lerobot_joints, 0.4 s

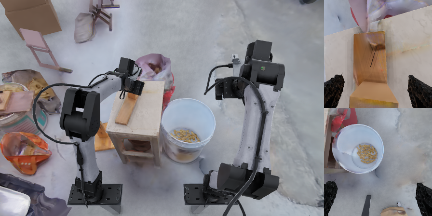R joints -15 76 99 -84 -5 -13, 272 -282 756, 49 -3 -87, -1 -100 2, 94. L joints -15 114 84 -25 -2 4, 494 107 528, 55 -11 -83, -29 -95 -7, 77. Camera -165 -41 1296, 57 0 -82, 0 -100 -1
{"right_j1.pos": -14.6, "right_j2.pos": 76.0, "right_j3.pos": 99.2, "right_j4.pos": -83.8, "right_j5.pos": -5.0, "right_j6.pos": -12.9, "right_grip.pos": 100, "left_j1.pos": -14.9, "left_j2.pos": 114.4, "left_j3.pos": 84.2, "left_j4.pos": -25.1, "left_j5.pos": -2.2, "left_j6.pos": 3.8, "left_grip.pos": 82}

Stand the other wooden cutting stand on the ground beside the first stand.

{"right_j1.pos": -14.6, "right_j2.pos": 76.0, "right_j3.pos": 99.2, "right_j4.pos": -83.8, "right_j5.pos": -5.0, "right_j6.pos": -12.9, "right_grip.pos": 100, "left_j1.pos": -14.5, "left_j2.pos": 114.5, "left_j3.pos": 82.0, "left_j4.pos": -24.3, "left_j5.pos": -2.1, "left_j6.pos": 4.0, "left_grip.pos": 80}
